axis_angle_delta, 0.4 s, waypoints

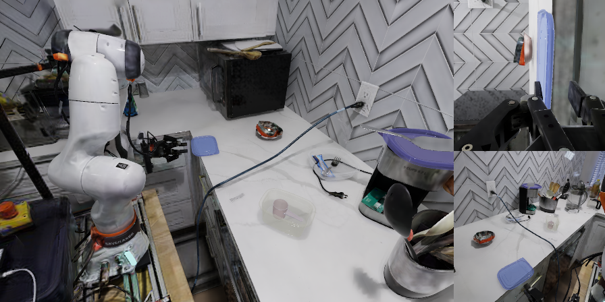R 311 297 4, 96 -29 -3, -3 1 -100, 34. Camera 114 -558 577, 36 74 -57, 90 -44 -1

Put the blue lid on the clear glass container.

position: 2.7 -0.9 0.1; rotation: 0.11 0.52 0.85 0.1; gripper: 3.5
